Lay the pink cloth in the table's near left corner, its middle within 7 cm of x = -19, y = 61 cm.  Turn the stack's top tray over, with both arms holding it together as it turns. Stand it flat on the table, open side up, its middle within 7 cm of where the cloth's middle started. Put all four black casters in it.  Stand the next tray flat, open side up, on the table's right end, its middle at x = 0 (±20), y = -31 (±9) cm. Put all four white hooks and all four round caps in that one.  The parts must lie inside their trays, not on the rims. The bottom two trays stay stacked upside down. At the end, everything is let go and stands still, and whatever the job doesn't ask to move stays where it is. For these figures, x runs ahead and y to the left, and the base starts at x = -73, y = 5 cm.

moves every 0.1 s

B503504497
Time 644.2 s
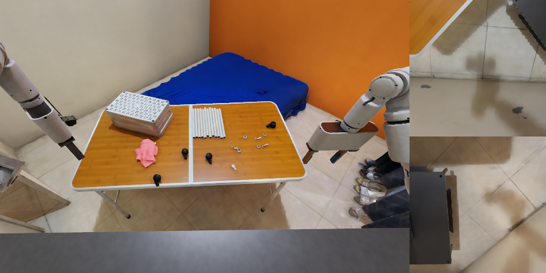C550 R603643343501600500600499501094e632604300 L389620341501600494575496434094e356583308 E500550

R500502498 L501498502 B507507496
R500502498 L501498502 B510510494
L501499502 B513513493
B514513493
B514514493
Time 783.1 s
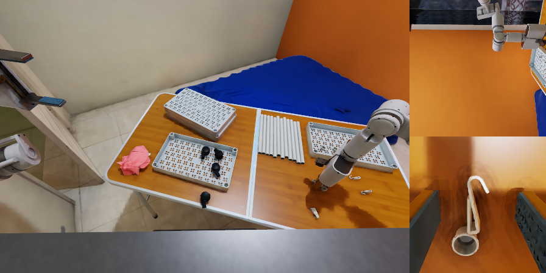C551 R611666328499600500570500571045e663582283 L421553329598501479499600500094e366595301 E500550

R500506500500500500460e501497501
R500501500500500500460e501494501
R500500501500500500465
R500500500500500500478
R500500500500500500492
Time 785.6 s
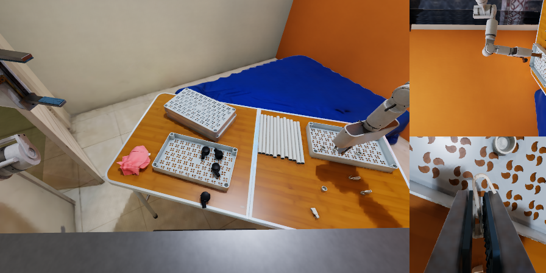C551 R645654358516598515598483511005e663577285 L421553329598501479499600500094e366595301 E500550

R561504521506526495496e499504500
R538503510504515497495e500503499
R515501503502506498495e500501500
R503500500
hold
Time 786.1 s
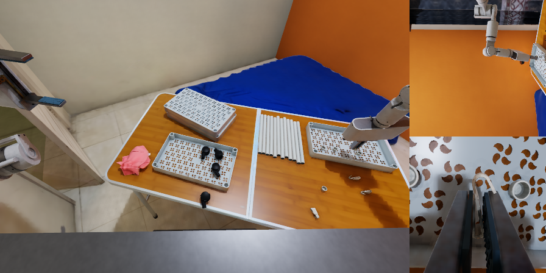C551 R658654362523596517597479490005e663578285 L421553329598501479499600500094e366595301 E500550

hold
hold
R500506500
R500513500
R500515500
R499515500499500501495
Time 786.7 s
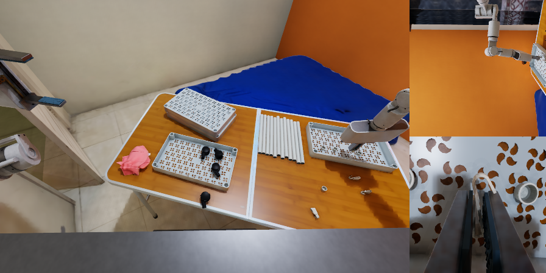C551 R659659362522596517597479490005e663579285 L421553329598501479499600500094e366595301 E500550

R500514499
R500514499
R500510500
R500505500500499500516
R499501500500499500516
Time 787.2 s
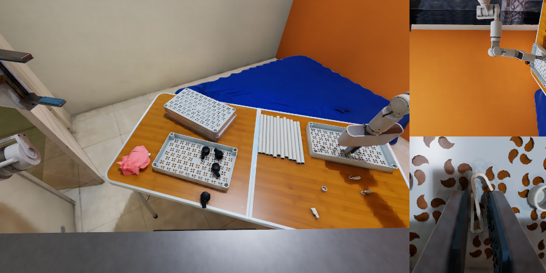C551 R659664362522596516597480490015e662581285 L421553329598501479499600500094e366595301 E500550

R500500500500500500510
hold
hold
hold
R500488500
R500475500
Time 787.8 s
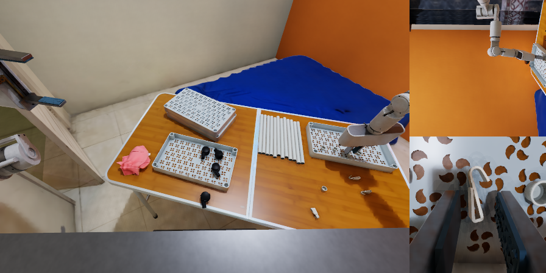C551 R659661362522596516597479491020e662580285 L421553329598501479499600500094e366595301 E500550

R500460501500500500525
R500450501500500500525
R501469501501500500515
R501492501
hold
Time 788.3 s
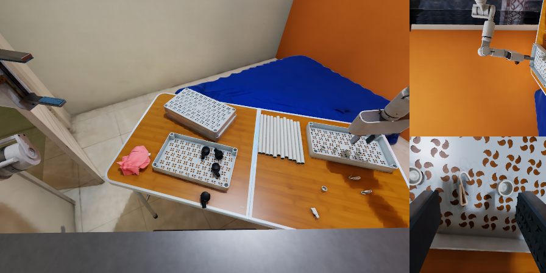C551 R659646363522596517597479491045e663575286 L421553329598501479499600500094e366595301 E500550

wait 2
R483505493497496502500e498501502
R442516471489485505500e493505507
R405525442480473508500e488508512
R398524417475467509500e486508513
R419515412476469507500e488507511
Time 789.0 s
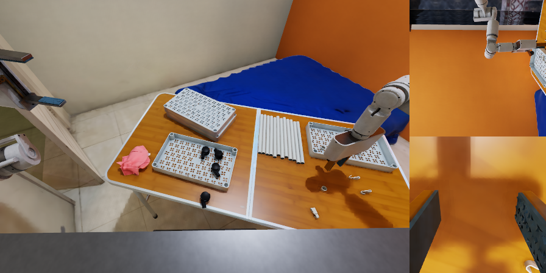C551 R622656334509599492594494534045e660577290 L421553329598501479499600500094e366595301 E500550

R453506436484479504500e492505507
R483502474494492502500e497502502
R497500496
R500500500
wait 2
R501506499
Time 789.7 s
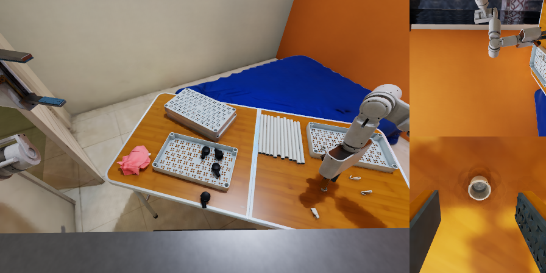C551 R614657323508598484589500546045e658578291 L421553329598501479499600500094e366595301 E500550

R502512498
R502514498499499499500
R501508498
R500508498
R501512498
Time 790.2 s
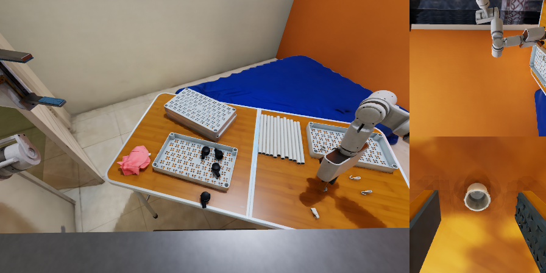C551 R615662322509598483589500546045e657580291 L421553329598501479499600500094e366595301 E500550

R501515497
R501513498
R501507499500500500460
R500502499500500501460
R500500500500500501465
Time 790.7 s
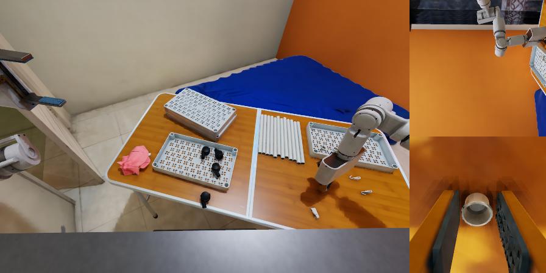C551 R615667322509598483589500547019e658582290 L421553329598501479499600500094e366595301 E500550

R500500500500500500478
R500500500500500500484
R500500500500500500484
R500500500500500500484
R500484500
R500468500
R500462501
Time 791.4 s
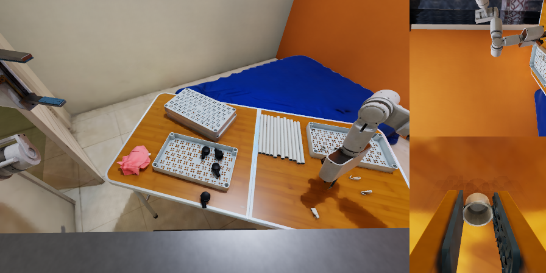C551 R615658321509598483589500547016e658579290 L421553329598501479499600500094e366595301 E500550

R500462501
R500478501
R500494500
hold
hold
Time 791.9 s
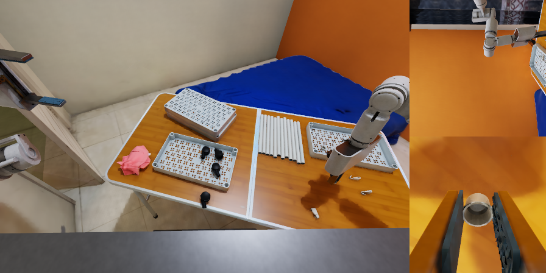C551 R615650322508598484589500546016e659575291 L421553329598501479499600500094e366595301 E500550

hold
R500500506502503500490e499500501
R500502523505511500490e497501503
R502503544508522500490e493502507
R506503560511531501490e491502510
R512502569512536501490e489502511
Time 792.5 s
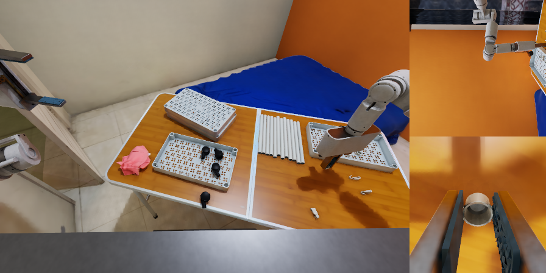C551 R617652341504600494600497509016e656576294 L421553329598501479499600500094e366595301 E500550

R519502572512540502490e487503512
R525503569512541502490e487503512
R531504560510540502490e487502512
R532505550508537502490e487501511
R529506538506532501490e489501509
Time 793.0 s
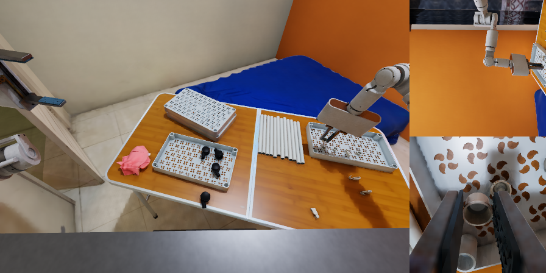C551 R632654374502599511580505440016e650577300 L421553329598501479499600500094e366595301 E500550

R523505525505523501490e492501507
R513503513503513501490e496501503
R505501505501505500490e498500502
hold
hold
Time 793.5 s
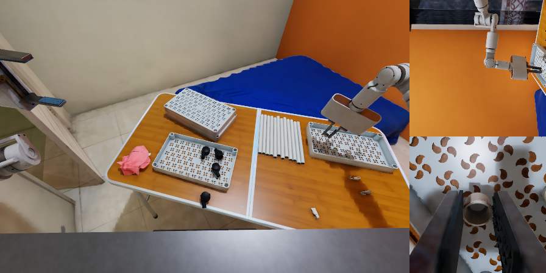C551 R637654379504599514568508427016e648577301 L421553329598501479499600500094e366595301 E500550

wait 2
R500507499
R500512499
R500515499
R500515499
R500514499
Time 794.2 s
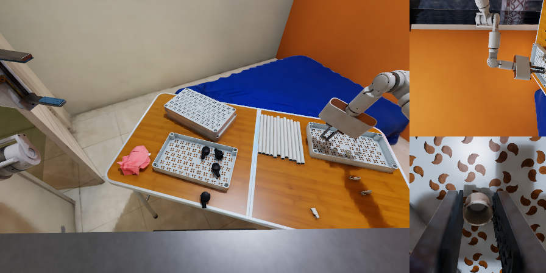C551 R637660379503599515568509427016e647580301 L421553329598501479499600500094e366595301 E500550

R500514499
R500512499
R500507500499500501516
R500502500499500501516
R500500500500500500511
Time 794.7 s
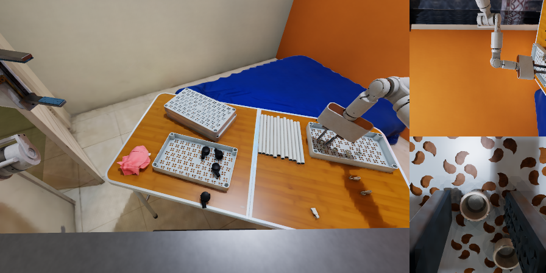C551 R637665378503599513568508427031e646581301 L421553329598501479499600500094e366595301 E500550

hold
hold
hold
R500488500
R500475500
R500460501500500500514
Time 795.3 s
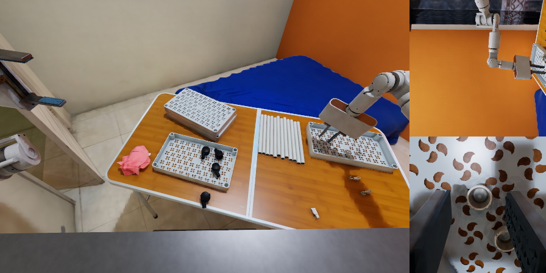C551 R637658378503599513568508427036e647579301 L421553329598501479499600500094e366595301 E500550

R500450501500500500514
R501469501501500500506
R501492501
hold
hold
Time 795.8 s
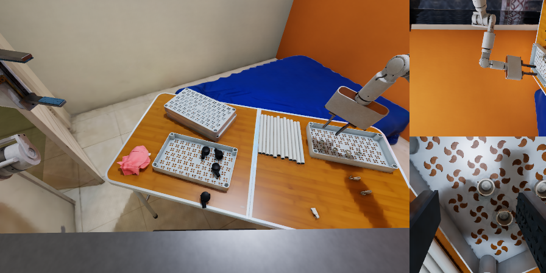C551 R637647379503599515568509427045e650573301 L421553329598501479499600500094e366595301 E500550

hold
R503499498500501499500e503499498
R513497494502504498500e512495491
R524496486503507498500e524490480
R532498475503510498500e532486471
R533502461502512498500e537483462
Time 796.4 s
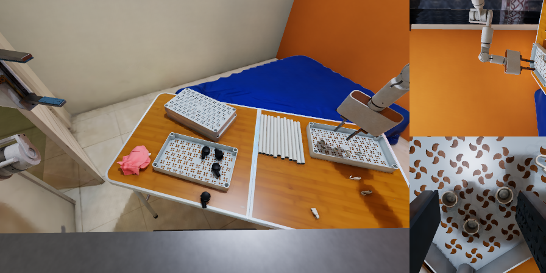C551 R647646370508598517558509419045e660569291 L421553329598501479499600500094e366595301 E500550

R531508445499514500500e538481455
R525514431497516503500e535480450
R516518422495516505500e531480447
R507518418493516506500e524482449
R499516423492516507500e518485455
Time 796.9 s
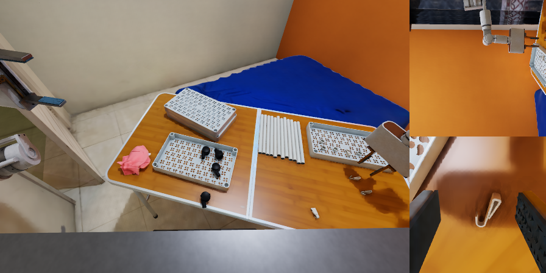C551 R655655332504600506531505405045e676560267 L421553329598501479499600500094e366595301 E500550

R495512438493513506500e512489465
R496507462496508504500e506494479
R498503486499503501500e502498491
R500501498
hold
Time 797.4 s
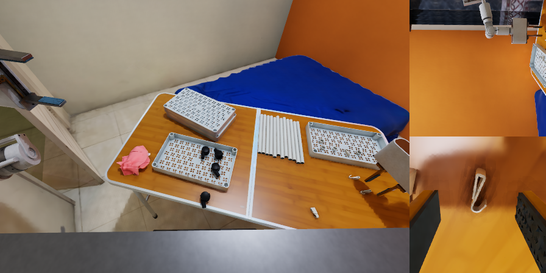C551 R654657318500600501521501402045e679557258 L421553329598501479499600500094e366595301 E500550

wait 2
R498506499499503500495
R497511499499505501495
R497514499500505501500
R498509499500504500500
R499509499
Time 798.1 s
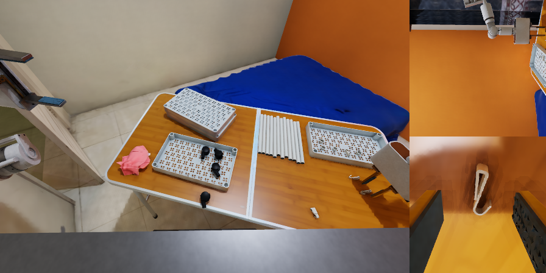C551 R653662319499600500514501401042e678558259 L421553329598501479499600500094e366595301 E500550

R500512500
R500514499
R500512499
R500507500500500500460
R500502500500500500460
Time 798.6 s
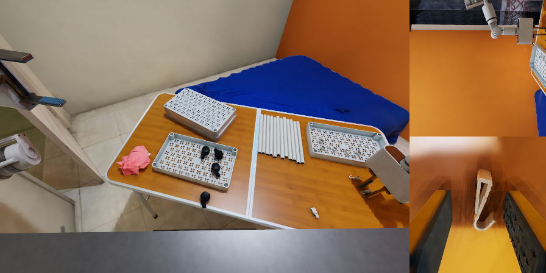C551 R653667319499600501514501401024e678559261 L421553329598501479499600500094e366595301 E500550

R500500500500499500469
R500500500500499500482
R500500500500500500489
R500500500500500500489
R500500500500500500489
R500484500
R500468500
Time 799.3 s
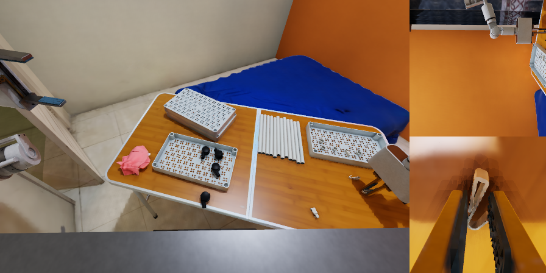C551 R653663318500600500515500401012e678559260 L421553329598501479499600500094e366595301 E500550

R500462502
R500462501
R500478501
R500494501
hold
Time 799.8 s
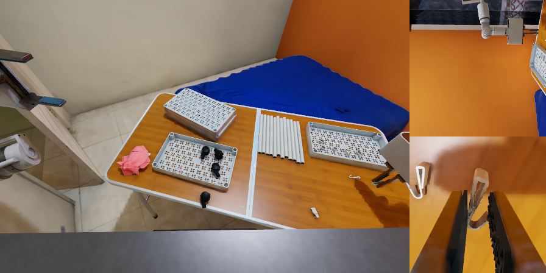C551 R653651319500600501515501401012e678556259 L421553329598501479499600500094e366595301 E500550

hold
R502500509501500499490e499501505
R505501535505500497490e495505519
R506501564509499496490e489510535
R502502584511499495490e483515546
R496504590512499495490e476519552
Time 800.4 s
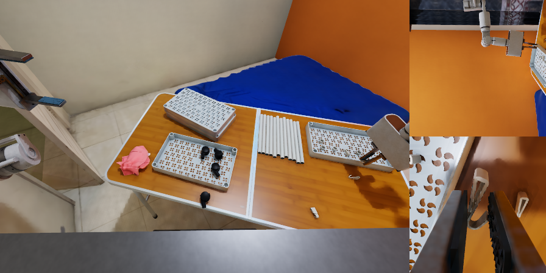C551 R655651347506599514516513402012e673560272 L421553329598501479499600500094e366595301 E500550

R489506586511499496490e472521550
R485508573509500498490e471521543
R483509554507500499490e475517533
R488507530504500499490e484511519
R495502511e493505508
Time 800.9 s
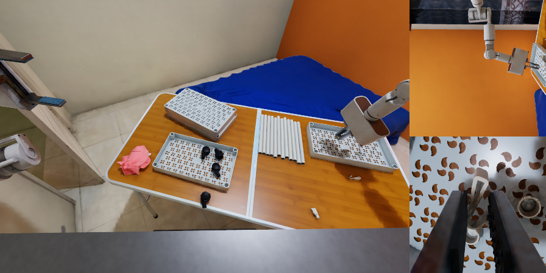C551 R648654376509596527517525405012e661568290 L421553329598501479499600500094e366595301 E500550

R499500502
hold
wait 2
R501506500
R501512500
R500515499
